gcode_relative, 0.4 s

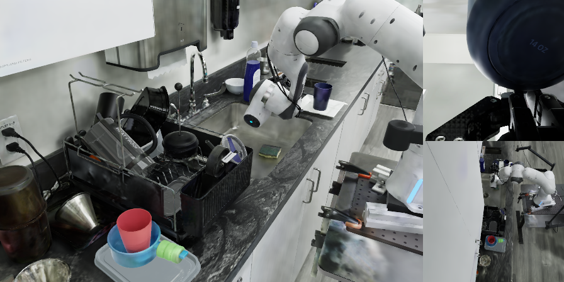R 516 -522 290, -8 -97 22, 100 -9 -1, 7. Camera 159 918 776, 39 -78 -49, -89 -45 1

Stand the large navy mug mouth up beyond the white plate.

G91 G1 X-0.1 Y0.7 Z-4.3 A0.1 B0.0 C0.2 S0.1
